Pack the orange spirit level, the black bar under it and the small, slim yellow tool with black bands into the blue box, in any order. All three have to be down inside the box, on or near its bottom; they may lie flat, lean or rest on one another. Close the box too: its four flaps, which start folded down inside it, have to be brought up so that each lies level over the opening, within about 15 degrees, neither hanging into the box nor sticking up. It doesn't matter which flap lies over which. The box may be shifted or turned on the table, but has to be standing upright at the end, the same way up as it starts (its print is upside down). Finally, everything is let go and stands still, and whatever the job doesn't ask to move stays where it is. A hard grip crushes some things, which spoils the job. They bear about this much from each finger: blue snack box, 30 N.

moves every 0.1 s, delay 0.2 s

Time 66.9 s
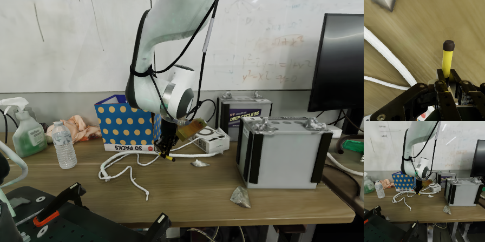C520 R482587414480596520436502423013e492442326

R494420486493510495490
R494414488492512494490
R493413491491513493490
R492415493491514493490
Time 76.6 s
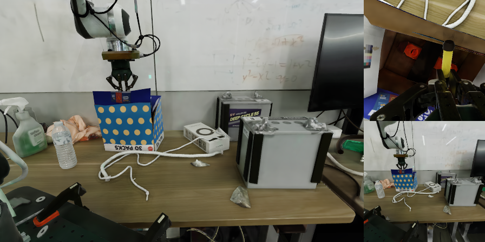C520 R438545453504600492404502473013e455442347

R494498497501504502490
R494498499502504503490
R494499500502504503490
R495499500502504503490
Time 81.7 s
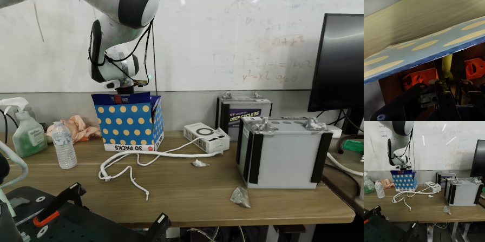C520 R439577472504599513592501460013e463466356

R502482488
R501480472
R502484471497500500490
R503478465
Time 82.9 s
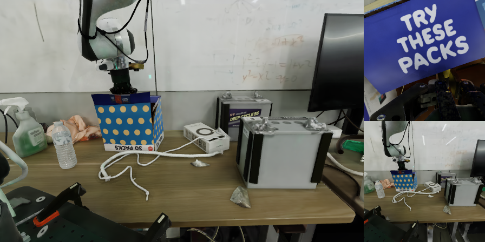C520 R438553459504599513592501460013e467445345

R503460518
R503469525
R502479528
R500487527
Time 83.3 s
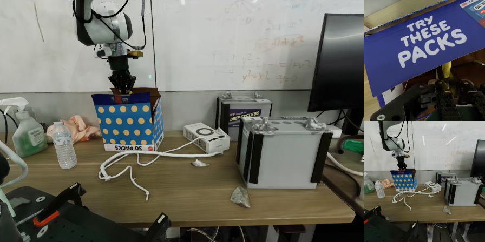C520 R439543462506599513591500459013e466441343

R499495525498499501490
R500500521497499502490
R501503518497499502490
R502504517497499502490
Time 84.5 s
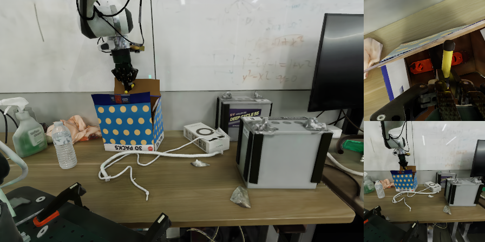C520 R439539472505599513592500460013e462448349

R503502505
R502502506
R502500506
R502498505
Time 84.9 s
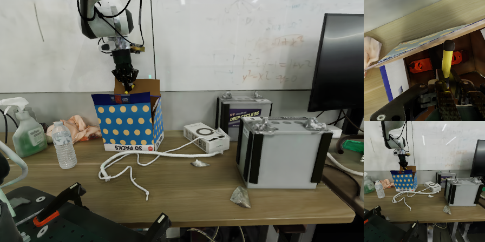C520 R439540472505599511592499461013e462450350

R501497503
R500497501
R500498500
hold
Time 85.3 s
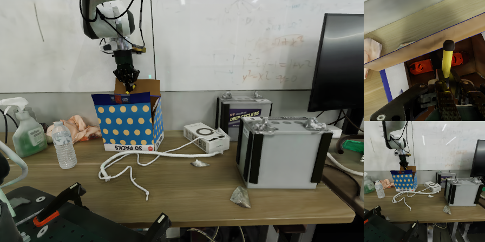C520 R440540474504599511592500461013e462452351

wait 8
R502501490497507501490
R504502482494514503490
R507502474492521504490
R510501471491524505490
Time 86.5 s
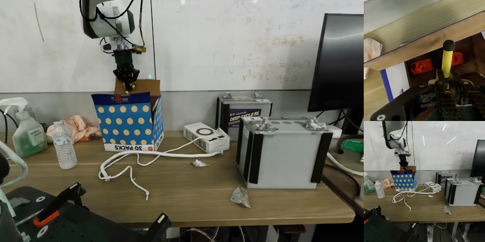C520 R439541472503600508590500457013e462452351

R510499477494537504490
R508497484497550502490
R506496490498559499490
R505496493499563497490
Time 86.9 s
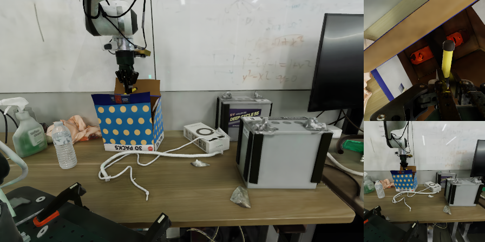C520 R441542466497600500567502426013e462451350

R505496495500565496490
R504496497500566496490
R510510500501548497490
R516525504502529497490
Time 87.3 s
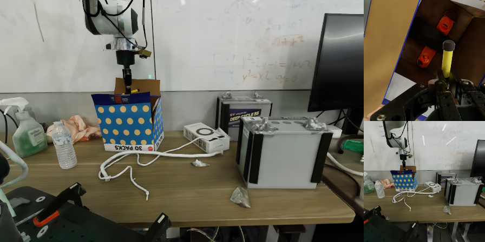C520 R440542464497600498518498402013e461449350

R518530505503514497490
R519538504503508498490
R518543504503505499490
R516540503503504499490
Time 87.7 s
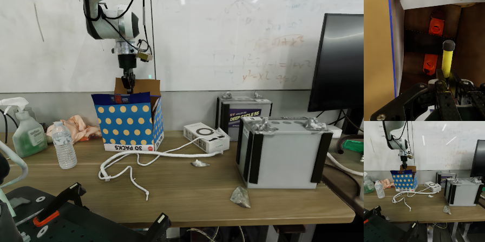C520 R444548463499600497496497400013e460450351

R512543504503503499490
R508544505503502499490
R507546506503502498490
R507548506504502498490
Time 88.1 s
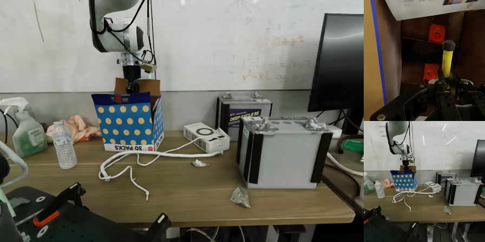C520 R446560462498600497494497400013e462454352

R510539505504501497490
R513529504504501497490
R521516502504501497490
R528507502504501497490
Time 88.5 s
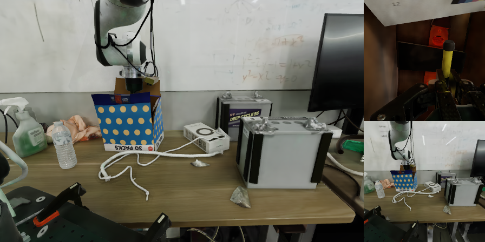C520 R447572462497600497494497400013e463459354

R534499500504501497490
R537494498503500497490
R530486496503499497490
R521480495503499497490
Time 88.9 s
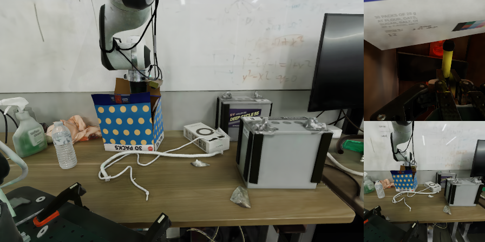C520 R454573461497600498492497400013e465459354

R509474495503499497490
R500471494502498498490
R489468494502499498490
R482467493
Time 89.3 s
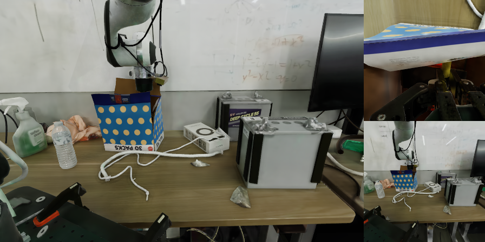C520 R458568462498600499492499400013e467457352

R482466492
R485464491
R487474495
R488483497
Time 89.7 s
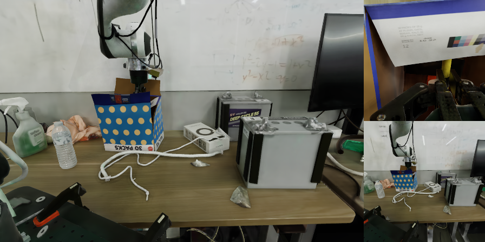C520 R452559462498600501494501400013e465452350

R489492499
R490497499
R492498500
R493498500
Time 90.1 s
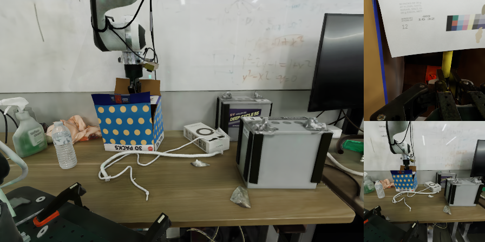C520 R447555462498600501495501400013e463450350

R494498500
R494498501
R495498501
R498498501
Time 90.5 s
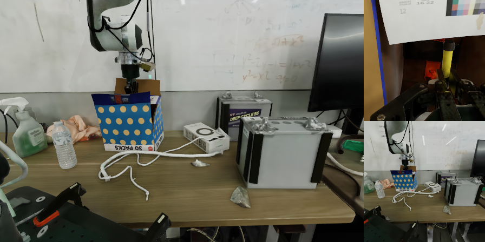C520 R444555462498600500495500400013e462450350

R501498501
R503498501
R504498501
R504498501
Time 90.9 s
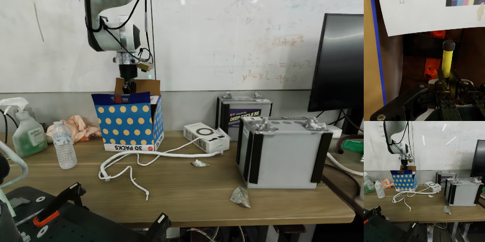C520 R443555462498600500494500400013e461450350

R503499501
R503499500
hold
hold
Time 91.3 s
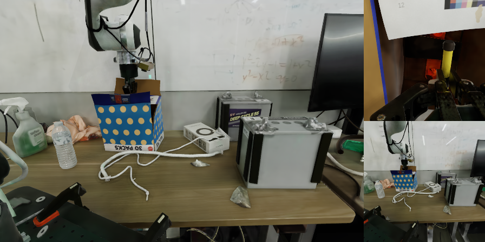C520 R444555462499600500492500400013e461450350

hold
hold
hold
hold
hold
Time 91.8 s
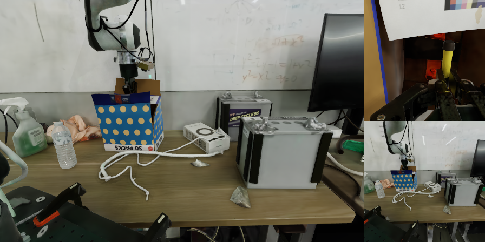C520 R444555462500600500492500400013e461450350

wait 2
R498486502500507500490
R496472504500515500490
R496473504500535500490
R496479503500552501490
R496490502500564501490
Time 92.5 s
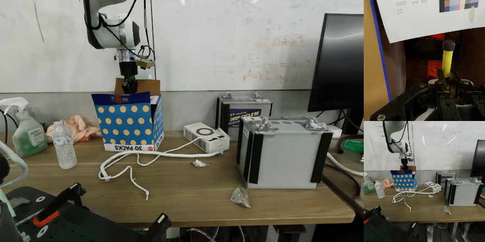C520 R444550463501600501479501402013e459448350

R497498501499569501490
R497502501500572502490
R497502502500573502490
R497501503501573502490
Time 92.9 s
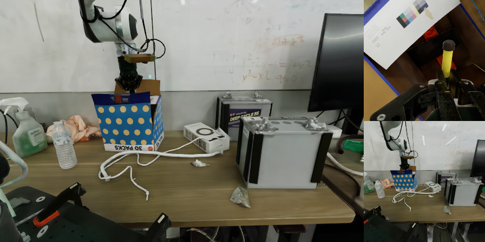C520 R443547463502600499417501444013e455445349

R497501504501573501490
R497501504502572501490
R497502505502572501490
R496502505502571501490
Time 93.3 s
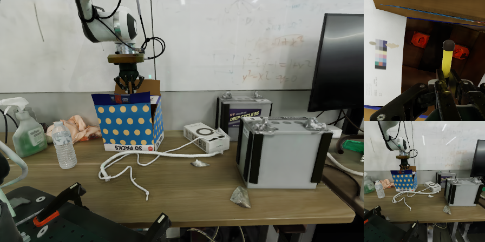C520 R443547462502600498400502506013e451445349

R496503505502571502490
R496504505502571502490
R497505505502571501490
R497505505502572501490
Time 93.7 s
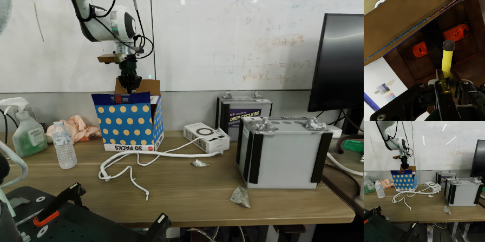C520 R443546463502600498430503571013e447444349

R496505505502573501490
R489519507502551501490
R483533509502530502490
R485533509502513502490
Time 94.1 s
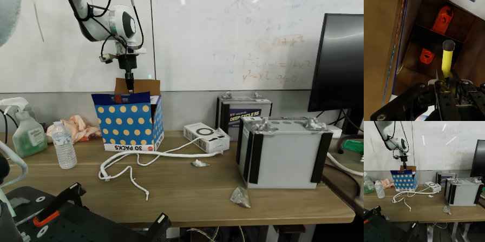C520 R443546463502600498492502600013e443444349

R483544506501506502490
R482550504501503502490
R484545504501502502490
R487550504501501502490
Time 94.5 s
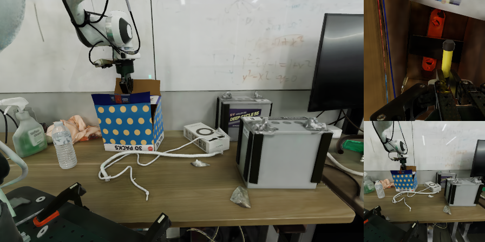C520 R438555464502600498503502600013e441447351

R492553504501501502490
R495557505502501502490
R496561505502501502490
R493551503
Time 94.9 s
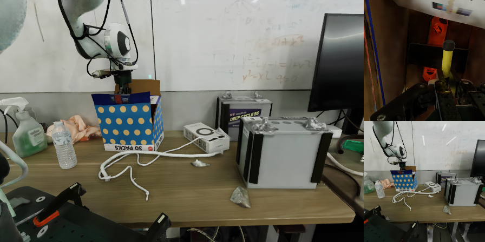C520 R436566464502600498503502600013e440452354

R490540501
R481526500
R474516500
R469508499
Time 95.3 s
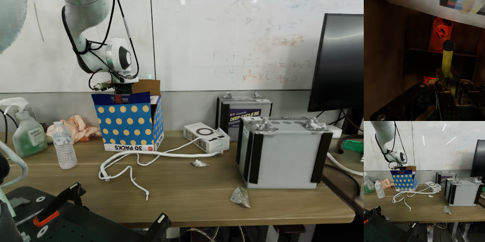C520 R435575463502600498503501600013e439456356

R468504497
R476498496
R485492496
R498487496
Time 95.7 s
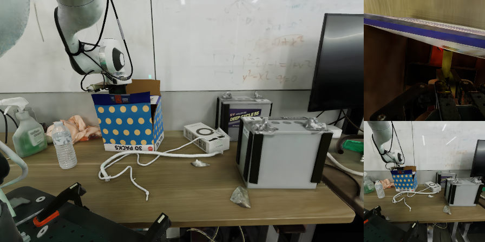C520 R427575463502600499503501600013e436456356

R507485494
R519483492
R526481490498501502490
R530477488497500503490
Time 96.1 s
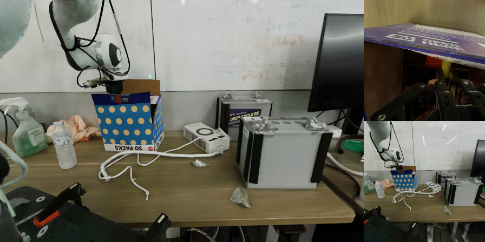C520 R427569464503600502504498600013e436453354

R531473488497499503490
R523469488497498504490
R515467488498498504490
R510478491498498504490
